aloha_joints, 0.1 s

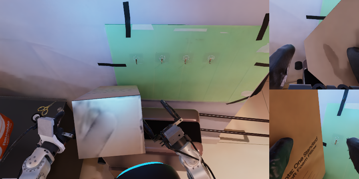R joints 16 -13 5 -47 3 9 13, 275 -94 380, 88 38 28, 33 -92 20, 76. L joints -19 40 25 -31 -50 70 -22, 335 161 374, 81 -53 -25, -52 -85 9, 75. Camera 3 4 946, 55 -9 -83, -26 -96 -6
[-0.333, 0.694, 0.440, -0.533, -0.881, 1.219, -0.390, 0.95, 0.285, -0.234, 0.096, -0.828, 0.059, 0.159, 0.231, 0.96]

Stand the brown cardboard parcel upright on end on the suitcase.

[-0.533, 0.708, 0.304, -0.382, -0.892, 1.158, -0.514, 0.99, 0.153, -0.236, 0.111, -0.783, 0.037, 0.081, 0.254, 1.00]
